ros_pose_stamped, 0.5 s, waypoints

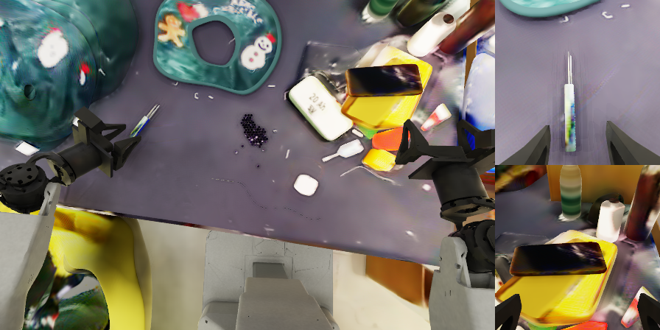R 444 -257 141, 93 -1 -36, 0 -100 0, 89. L 446 346 38, 61 -47 -65, -60 -80 1, 45. Camera 313 63 583, 12 3 -99, 2 -100 -3
right_pose: {position: {x: 0.4435, y: -0.2570, z: 0.1411}, orientation: {x: 0.823, y: -0.001, z: 0.568, w: 0.003}}
right_gripper: {position: 0.0892}
left_pose: {position: {x: 0.4458, y: 0.3464, z: 0.0384}, orientation: {x: 0.860, y: -0.287, z: 0.398, w: 0.138}}
left_gripper: {position: 0.0448}

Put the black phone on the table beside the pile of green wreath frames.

left_pose: {position: {x: 0.4566, y: 0.3457, z: 0.0123}, orientation: {x: 0.861, y: -0.284, z: 0.399, w: 0.134}}
left_gripper: {position: 0.0442}
